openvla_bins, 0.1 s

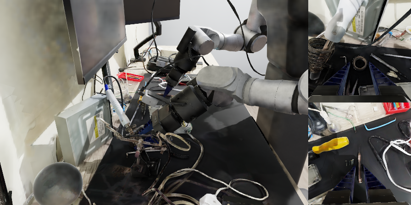R 52 -38 1054, -48 69 54, 41 -37 83, 26. L -51 117 707, -81 54 22, -3 -40 91, 60. Camera 406, -1 -91 -41

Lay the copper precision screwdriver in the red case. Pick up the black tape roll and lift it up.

128 128 128 128 128 128 0 128 128 128 127 129 127 46
